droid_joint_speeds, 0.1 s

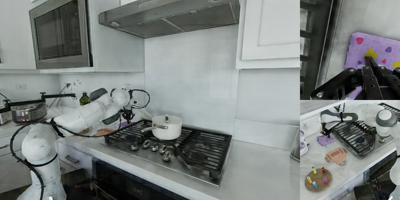R joints -6 68 76 -68 -65 93 20, 411 -621 35, -1 0 -100, 79 61 0, 1. Camera -811 -56 465, 82 -54 -17, -55 -84 -1

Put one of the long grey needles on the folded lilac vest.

[0.00, 0.00, 0.00, 0.00, 0.00, 0.00, 0.00, 1.00]
